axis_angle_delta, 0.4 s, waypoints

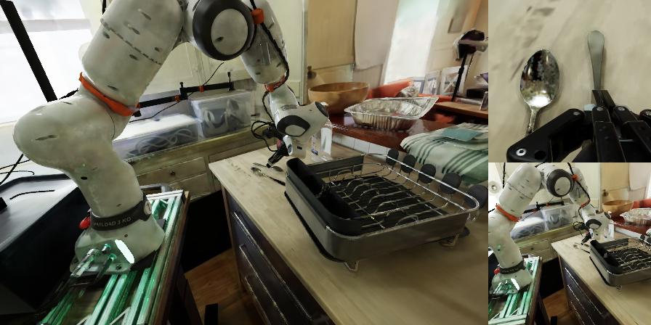R 449 379 23, -47 46 -76, 70 71 0, 5. Camera 288 -452 452, 5 90 -43, 99 -11 -11

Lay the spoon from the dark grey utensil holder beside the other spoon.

position: -0.1 0.0 0.0; rotation: -0.63 0.60 -0.50 0.4; gripper: 3.5
